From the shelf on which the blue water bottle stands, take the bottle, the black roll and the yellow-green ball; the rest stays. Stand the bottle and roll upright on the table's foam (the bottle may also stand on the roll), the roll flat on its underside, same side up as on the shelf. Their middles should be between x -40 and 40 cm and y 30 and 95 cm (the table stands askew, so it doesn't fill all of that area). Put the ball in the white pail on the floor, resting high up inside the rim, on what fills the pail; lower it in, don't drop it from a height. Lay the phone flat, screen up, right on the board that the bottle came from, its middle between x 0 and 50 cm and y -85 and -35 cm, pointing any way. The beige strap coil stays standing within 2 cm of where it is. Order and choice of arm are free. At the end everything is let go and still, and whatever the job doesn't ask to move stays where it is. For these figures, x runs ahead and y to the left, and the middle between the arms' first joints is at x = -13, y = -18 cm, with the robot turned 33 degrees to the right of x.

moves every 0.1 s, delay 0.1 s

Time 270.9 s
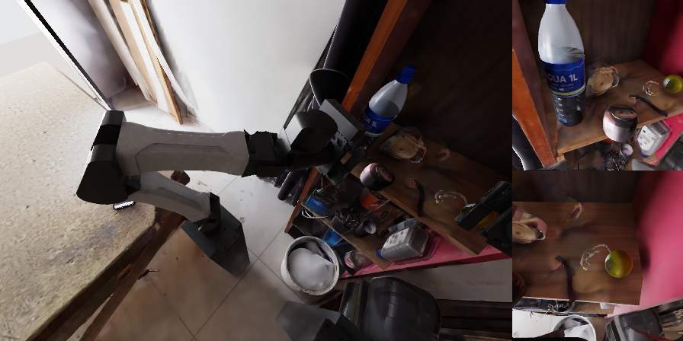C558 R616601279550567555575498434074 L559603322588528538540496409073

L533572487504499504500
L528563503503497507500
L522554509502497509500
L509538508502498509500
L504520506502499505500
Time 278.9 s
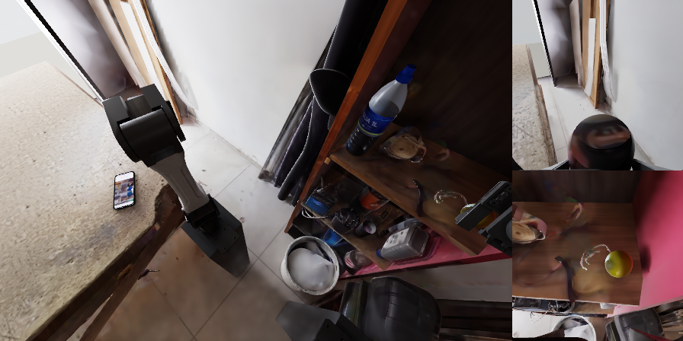C558 R616601279550567555575498434074 L405637392458526587590501544069

L432524452500478498490
L432522453500478499490
L431518456501478500490
L427510460502478502490
L422503462504478504490
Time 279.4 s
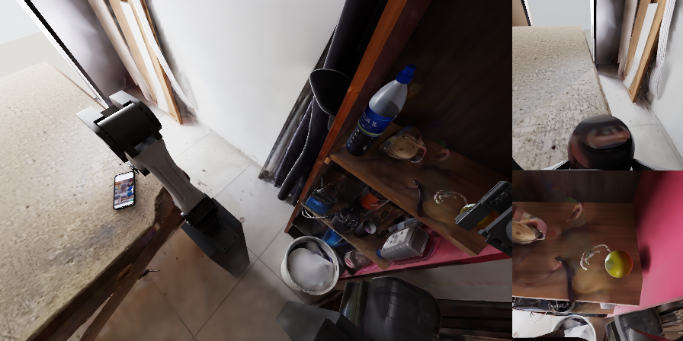C558 R616601279550567555575498434074 L381650374437531571575500566068

L421502461504478504490
L422505459503477504490
L423507459503477503490
L424508459503478503490
L430513472503482503490
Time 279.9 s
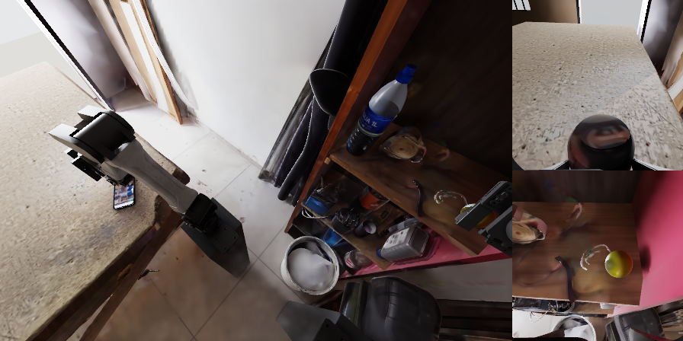C558 R616601279550567555575498434074 L347659356418530548551500586068

L436519485502486503490
L450524500502492502490
L460525507502495502490
L475520506502497502490
L484516502502497502490
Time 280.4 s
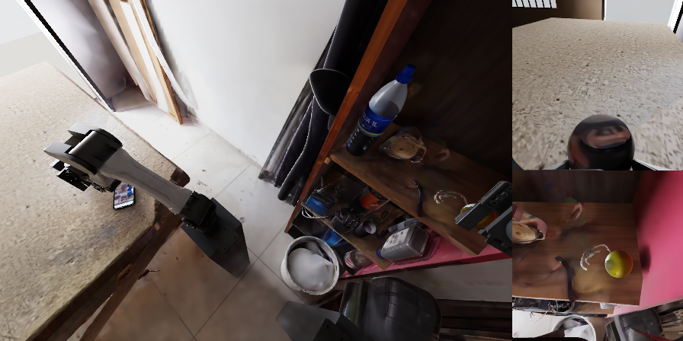C558 R616601279550567555575498434074 L326672353412529538540501592068

L490504500502497502490
L493500500502497502490
L496499498502497501490
L496499498502497501490
L496499498502497501490
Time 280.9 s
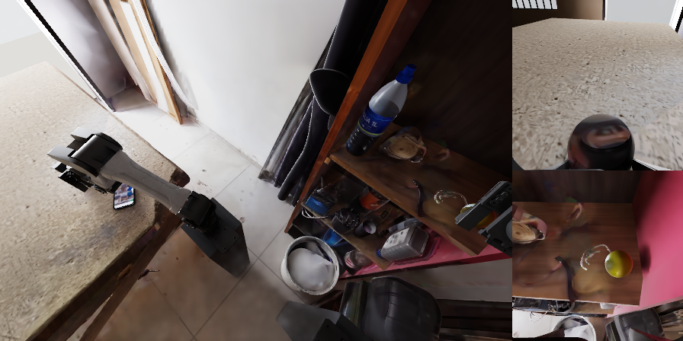C558 R616601279550567555575498434074 L324675353412528538540501592068

L496500498501497500490
L497499498
L498499498
L498499498
hold
